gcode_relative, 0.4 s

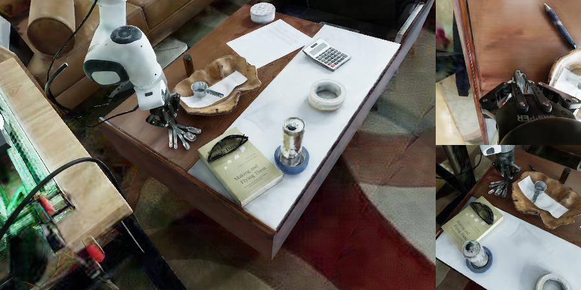R 405 55 18, 10 1 -99, 97 21 10, 20. Camera 158 -594 721, 33 53 -78, 76 -64 -11

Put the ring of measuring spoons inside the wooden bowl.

G91 G1 X1.1 Y-0.2 Z40.2 A0.0 B0.1 C-0.2 S4.1
